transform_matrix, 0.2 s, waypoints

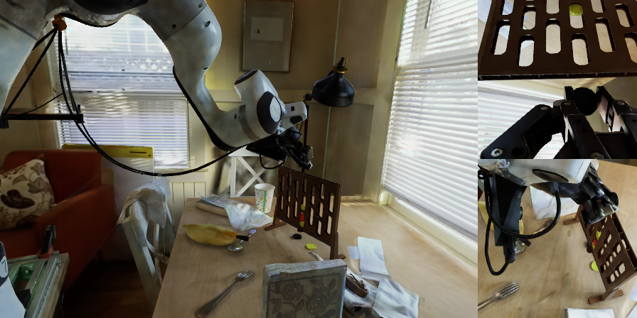R 775 159 284, 67 11 -74, -16 99 1, 29. Camera 258 -513 488, 39 89 -23, 92 -39 2
matrix: -0.730 -0.157 0.666 0.775 -0.110 0.988 0.112 0.159 -0.675 0.009 -0.738 0.284; gripper: 0.029

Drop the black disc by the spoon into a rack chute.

matrix: -0.700 -0.175 0.692 0.781 -0.123 0.985 0.125 0.164 -0.703 0.002 -0.711 0.272; gripper: 0.000
